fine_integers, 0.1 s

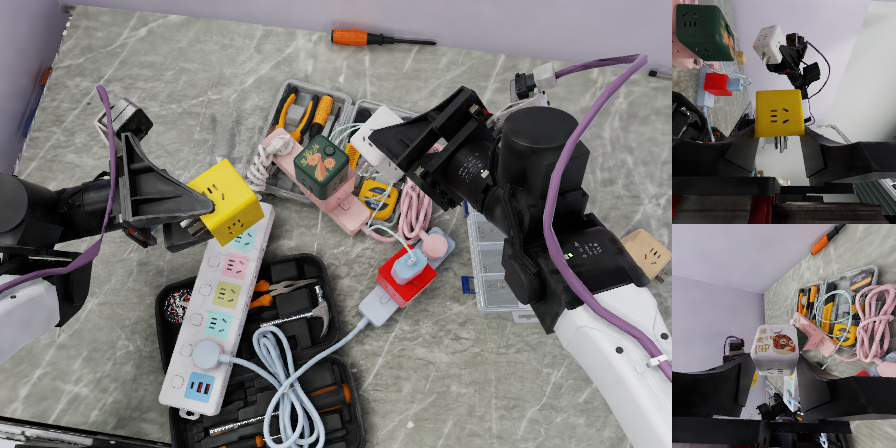R 429 -32 245, 68 58 -45, -5 -58 -82, 58. L 318 158 256, 36 -93 6, 2 7 100, 60. Camera 157 -3 787, 30 5 -95, 15 -99 0
42857,-3152,24544,-20803,4788,-7890,5758,31803,15834,25613,14842,3134,2557,6044

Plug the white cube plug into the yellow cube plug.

43457,472,27141,-17932,5730,-7082,4397,33433,15564,26110,14627,3687,2521,4443
